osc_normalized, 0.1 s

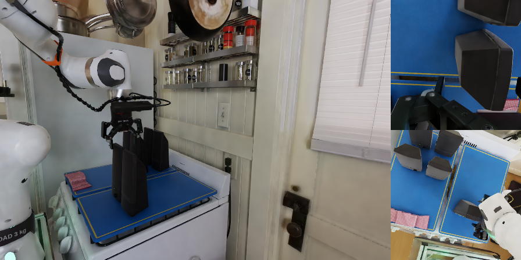R 346 104 240, 4 1 -100, -100 -1 -4, 87. Camera 72 -646 444, 63 75 -17, 77 -64 3

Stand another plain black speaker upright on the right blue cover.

[0.082, 0.109, 0.028, 0.005, -0.005, -0.002, -1.00]
